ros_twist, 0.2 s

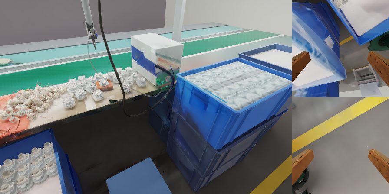R 358 -433 -393, 25 -3 -97, 0 -100 4, 72. L 486 774 208, -30 1 -96, -7 -100 1, 72. Base. Head 0 37. Camera 339 1 523, 80 0 -60, 0 -100 0

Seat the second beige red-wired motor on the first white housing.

right_twist: {linear: {x: 0.000, y: 0.000, z: 0.000}, angular: {x: 0.00, y: 0.00, z: 0.00}}
right_gripper: {position: 0.072}
left_twist: {linear: {x: 0.000, y: 0.000, z: 0.000}, angular: {x: 0.00, y: 0.00, z: 0.00}}
left_gripper: {position: 0.072}
cmd_vel: {linear: {x: 0.045, y: 0.020}, angular: {z: -0.09}}
head: {pan: 0.00, tilt: 0.00}
